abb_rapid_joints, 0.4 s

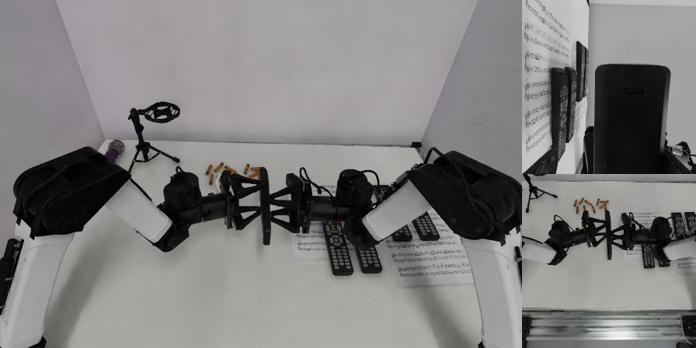R joints 34 124 56 68 -57 90, 325 -15 140, 0 100 -1, 1 1 100, 48. L joints -37 126 57 67 33 -91, 372 7 125, 35 -94 -4, 4 -3 100, 78. Camera -176 7 670, 76 0 -65, 1 -100 2
T_ROB_R: MoveAbsJ [33.6,124.4,56.2,68.0,-56.5,90.4], vmax, fine, tool0;
T_ROB_R: g_MoveTo 48.3;
T_ROB_L: MoveAbsJ [-37.2,125.5,56.5,67.4,32.7,-90.7], vmax, fine, tool0;
T_ROB_L: g_MoveTo 78.4;

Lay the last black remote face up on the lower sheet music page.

T_ROB_R: MoveAbsJ [33.0,117.9,56.2,54.0,-56.8,82.5], vmax, fine, tool0;
T_ROB_R: g_MoveTo 36.2;
T_ROB_L: MoveAbsJ [-29.5,116.7,42.7,75.6,40.9,-90.4], vmax, fine, tool0;
